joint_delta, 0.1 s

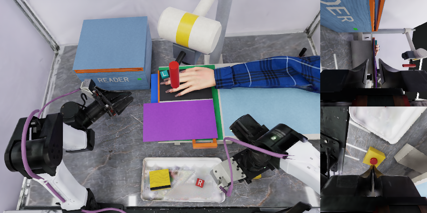R joints 37 74 51 -66 -10 -83, 160 -190 86, -9 14 -99, 86 51 0, 0. L joints 9 109 28 82 54 -90, 370 204 138, 71 -70 0, -1 0 100, 31. Camera -4 4 835, 43 11 -89, 6 -99 -10

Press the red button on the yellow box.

R490510466556498490500 L500500500500500500501
